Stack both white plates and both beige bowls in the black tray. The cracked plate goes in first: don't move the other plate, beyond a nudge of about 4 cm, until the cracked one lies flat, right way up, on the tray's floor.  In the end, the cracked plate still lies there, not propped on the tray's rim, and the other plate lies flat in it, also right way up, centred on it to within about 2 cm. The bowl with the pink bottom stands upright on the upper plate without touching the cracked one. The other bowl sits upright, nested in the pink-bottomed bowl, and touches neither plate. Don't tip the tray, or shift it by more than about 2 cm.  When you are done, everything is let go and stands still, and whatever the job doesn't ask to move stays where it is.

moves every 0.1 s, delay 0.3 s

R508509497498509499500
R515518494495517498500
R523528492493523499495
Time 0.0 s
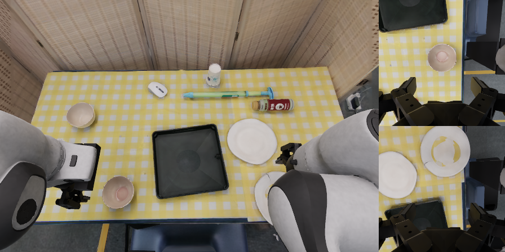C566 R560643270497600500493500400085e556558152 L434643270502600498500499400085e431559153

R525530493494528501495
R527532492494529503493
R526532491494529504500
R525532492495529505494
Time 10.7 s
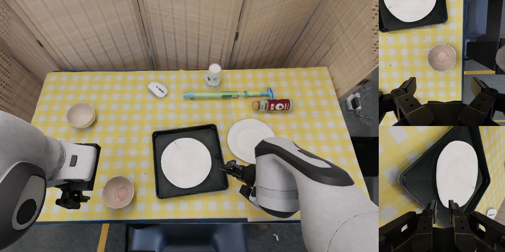C566 R534692290445576535436435541023e556552204 L434643270502600498500499400085e431559153

R561505518491528494512
R550518514492523496518
R539527511493518497509
R519529506496509499508
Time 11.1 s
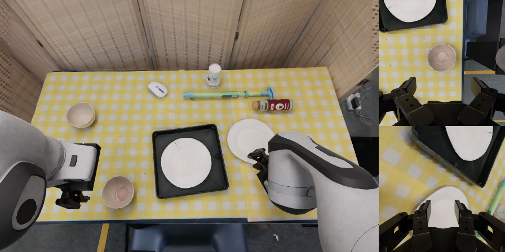C566 R560690297471585544453447571043e557552203 L434643270502600498500499400085e431559153

R508522505499503499500
R500510502
R501503500
hold
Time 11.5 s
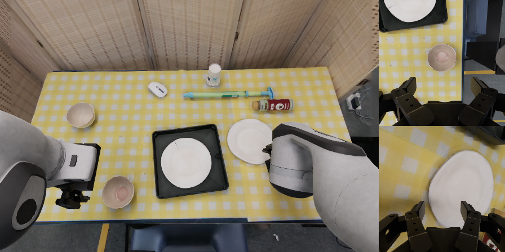C566 R574700301484589542468455583057e560556217 L434643270502600498500499400085e431559153

hold
hold
hold
R499510501
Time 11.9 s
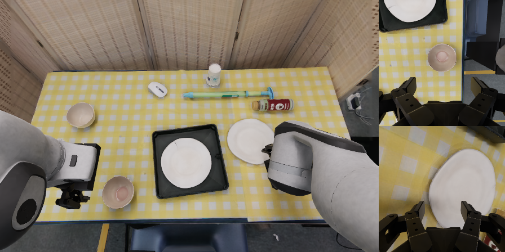C566 R574701301484589542468455583057e560557220 L434643270502600498500499400085e431559153

R499520503
R499524505
R500519507
R500509504
R500506501
R501505500
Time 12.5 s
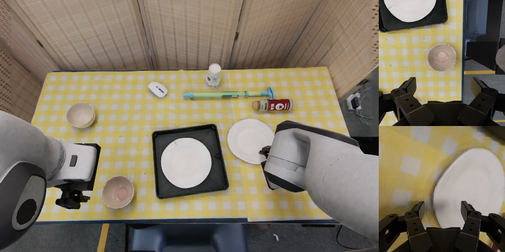C566 R573708302484590541468455584057e561560226 L434643270502600498500499400085e431559153

R501505500
R500507500
R500508500
R500508502
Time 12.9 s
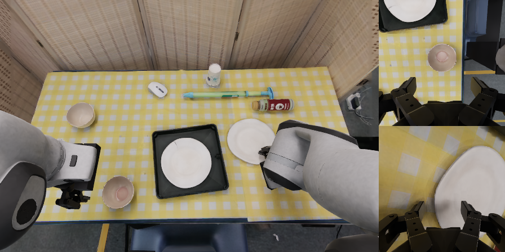C566 R574711302484589542468455583057e561562229 L434643270502600498500499400085e431559153

R499508504
R497504508
R496502512
R496501513
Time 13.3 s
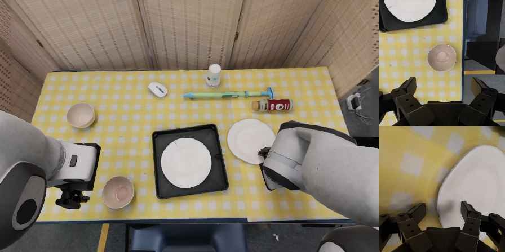C566 R574713302484589542468455583057e561563231 L434643270502600498500499400085e431559153

R496502513
R499501504499499500460
R502500496499500500460
R504497490500500500460
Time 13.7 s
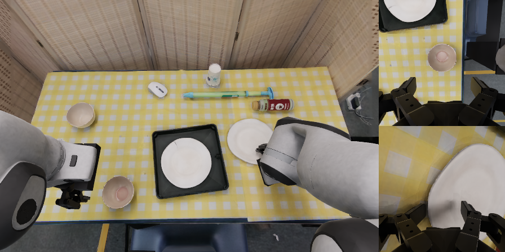C566 R572714306484589542468455583057e561564232 L434643270502600498500499400085e431559153

R503494490501500500460
R502492492501500501466
R502492493500500501476
R501480498505500502486
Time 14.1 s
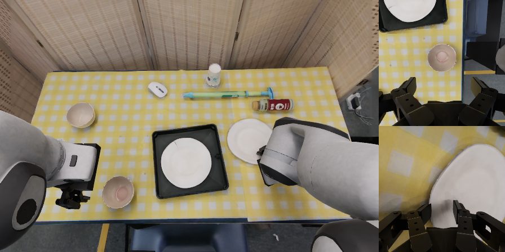C566 R573713305484590541467456584029e561564231 L434643270502600498500499400085e431559153

R500471500509500503488
R499461501513500504490
R500459501514500505492
R499462501513500505494
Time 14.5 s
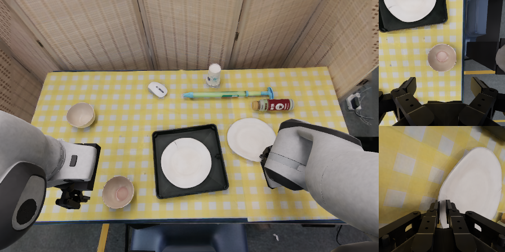C566 R573706304482587546468451581009e561560225 L434643270502600498500499400085e431559153

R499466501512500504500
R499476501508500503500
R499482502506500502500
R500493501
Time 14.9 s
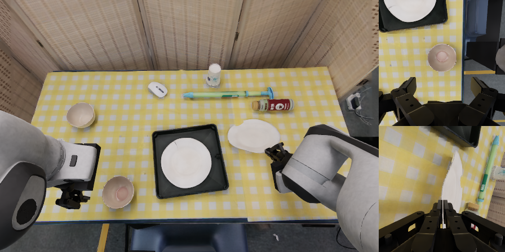C566 R573689305476575561473434570002e560553209 L434643270502600498500499400085e431559153

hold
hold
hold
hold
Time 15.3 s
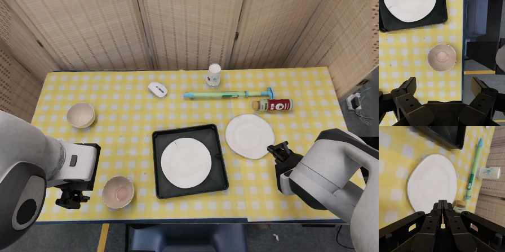C566 R572683305474570566475429566002e560552202 L434643270502600498500499400085e431559153

R517501491501500500519 L515507504502501501500
R532503482500500500519 L531515509504503502500
R549503470500499501540 L549524513505504501500
R552503467501499501539 L554527516505504500500
R548502470501500501540 L555527517506504499493
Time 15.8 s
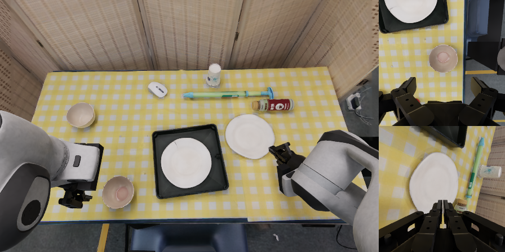C566 R577684303475570566475429566009e561552202 L437645271501600501498501400085e431558154

R541503474500499500540 L556527516506504499493
R527502483499499500540 L555527516506504499492
R520502489499500501534 L555527517506504499500
R507501495500499501524 L556526517506504498495
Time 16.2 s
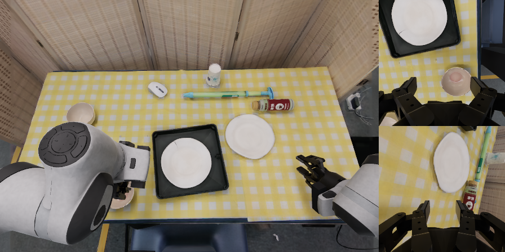C566 R598685291475570567475428565047e566551199 L460656278500600509491509401081e432554164

R501501499500499500515 L555526516506504498500
R499500501500500500505 L555526517506504499495
L556527517506504499500
L554526518506504499500
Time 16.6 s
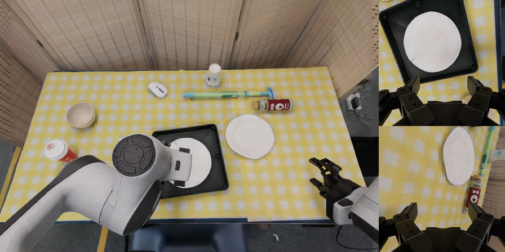C566 R605686287474570567475428565082e568552199 L483667285503598518485518403073e437551181

L550525517506504499500
L548523517506504499495
L548523516505504498495
L551524516506504498494
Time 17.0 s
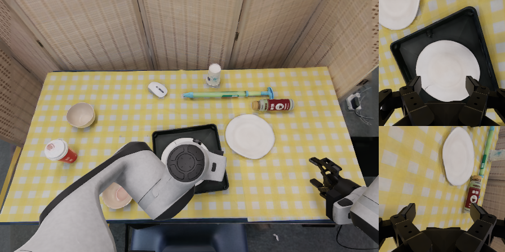C566 R605686287474570567475428565085e568552199 L506678292506596526478527406070e444552202

L555525517506504498500
L557526518506504498500
L555527519506504498500
L547524517506503499500
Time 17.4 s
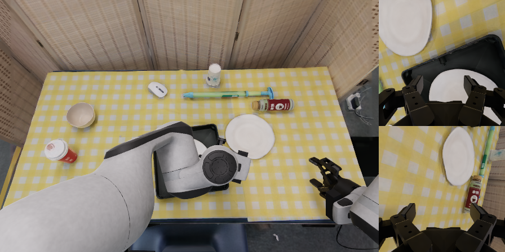C566 R605686287474570567475428565085e568552199 L526688299511594533473535410063e450560223

L542520514505503499500
L530513511504502499495
L520509509503501499495
L508505504
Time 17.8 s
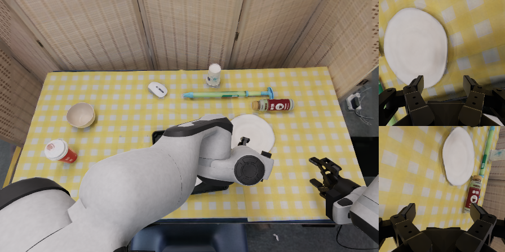C566 R605686288474570567475428565085e568552199 L548698306515591539468542415062e461572236

L503502502
hold
hold
hold
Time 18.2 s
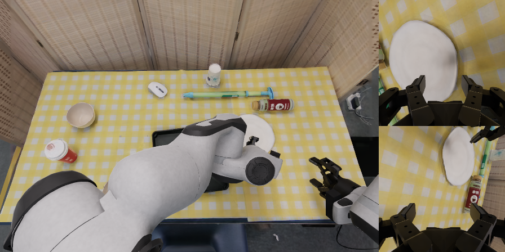C566 R605686288474570567475428565085e568552199 L555701308516589542467545417057e467577239

hold
L501509501
L502518501
L504521503
L504517504
L502508504
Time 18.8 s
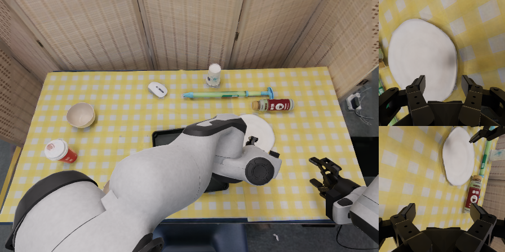C566 R605686288474570567475428565085e568552199 L555703309516589542468545417057e467578240

L500506501
L500505500
L500505499
L501506499
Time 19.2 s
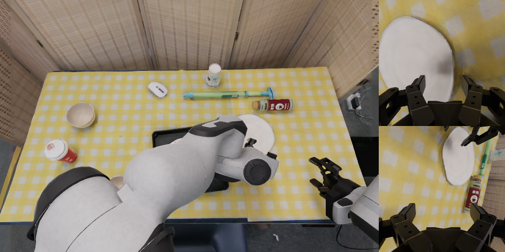C566 R605686288474570567475428565085e568552199 L555710309516589542468545417057e470583242

L501507500
L501507502
L502508504
L504504508
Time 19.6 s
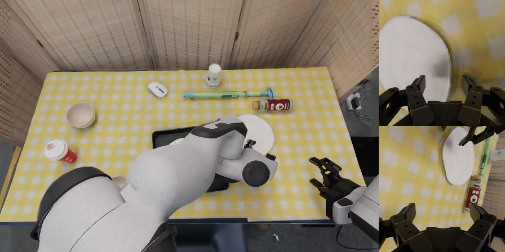C566 R605686288474570567475428565085e568552199 L555711309516589542467545417057e471584242

L506501511
L506500512
L505502512
L502501504499500500460
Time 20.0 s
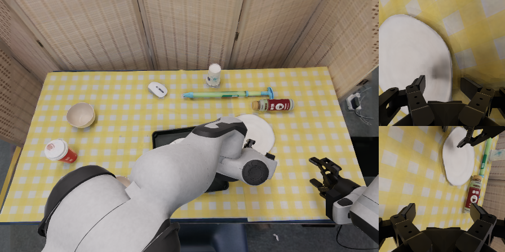C566 R605686288474570567475428565085e568552199 L556713311516589543468546417057e472586243

L499500496499500500460
L496497490500500500460
L495494489500500500460
L495492491500500500464
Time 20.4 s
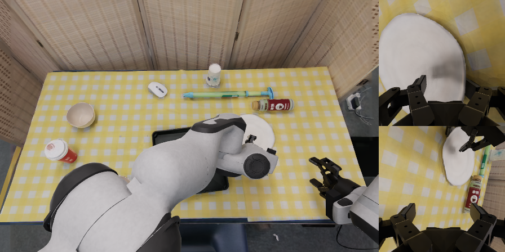C566 R605686288474570567475428565085e568552199 L557713314516589542468545417050e472587245

L496491493500500500474
L498476498507500497483
L499464499513500494487
L499455499516500492489
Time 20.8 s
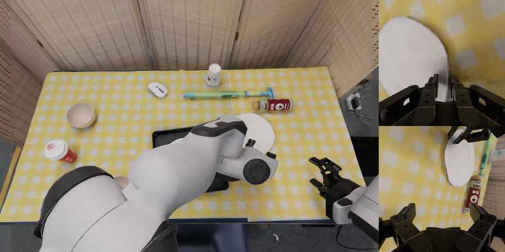C566 R605686288474570567475428565085e568552199 L556711310516589543467546417015e471583242

L499455499516500493493
L498468500513499494500
L498476501510499496500
L499490500504500498500
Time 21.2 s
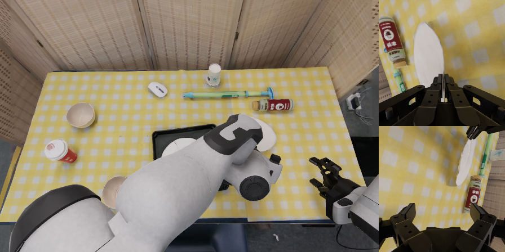C566 R605686288474570567475428565085e568552199 L557694311523578558471563428003e471575233

L499497501
L499501501
hold
hold
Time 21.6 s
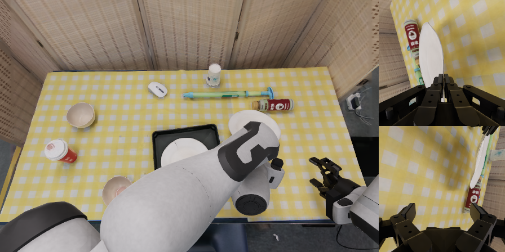C566 R605686288474570567475428565085e568552199 L556686311526569567475572435003e469570227

hold
L491486496500496501497
L481470492500492501497
L465469484501480501497
L457481480500470500497
L457499477500466502497
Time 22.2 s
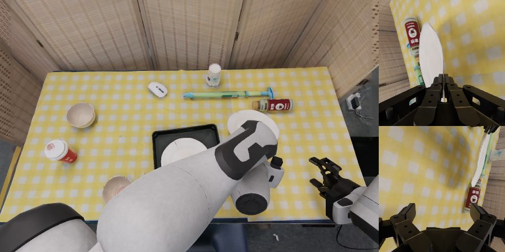C566 R605686288474570567475428565085e568552199 L554683310524570568478572434003e468568225

L462499480500467501497
L460498483500467501497
L460499482499467501497
L461499481499466501497
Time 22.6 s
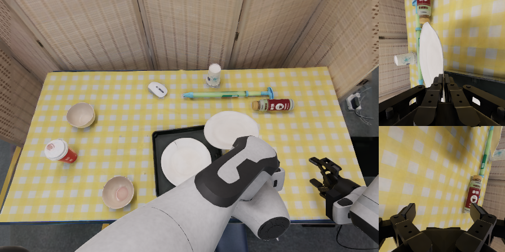C566 R605686288474570567475428565085e568552199 L538676302493569572507572431003e462560215

L463500481500467500497
L468506484500472501497
L473511486499477501497
L486517492499487500497
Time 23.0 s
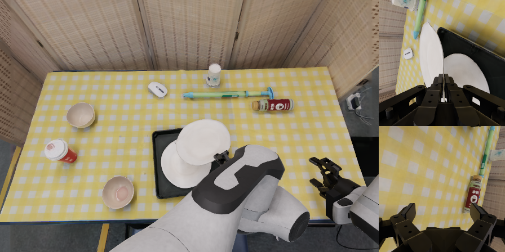C566 R605686288474570567475428565085e568552199 L521676294459569559540572443003e463560212

L495520498500495500497
L499531500
L500539500
L503537499500500499497
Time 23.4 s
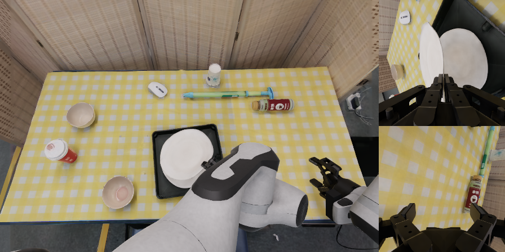C566 R605686288474570567475428565085e568552199 L512681289444570545554572456003e466562215

L504528498499500498497
L505521498
L503521498499500498497
L502524498498500498497
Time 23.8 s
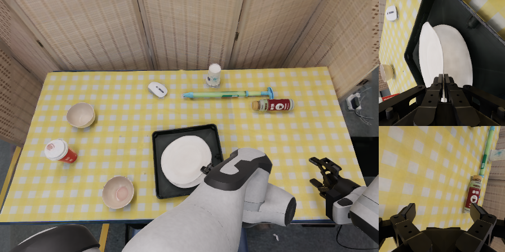C566 R605686288474570567475428565085e568552199 L513696288444570544555571456003e472568220

L501522499498500498500
L500512501499500499513
L500505501500500499512
L499501501500500499512
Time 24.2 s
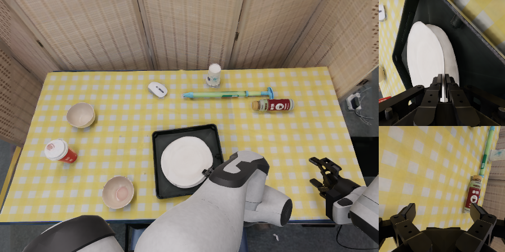C566 R605686288474570567475428565085e568552199 L514704287446572543556569454006e475571222

hold
hold
hold
hold
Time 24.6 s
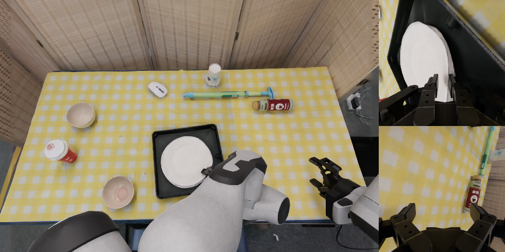C566 R605686288474570567475428565085e568552199 L514707288447573543557568454018e476572223

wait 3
L506496494
L512492489
L515480485
L513472485499498500500
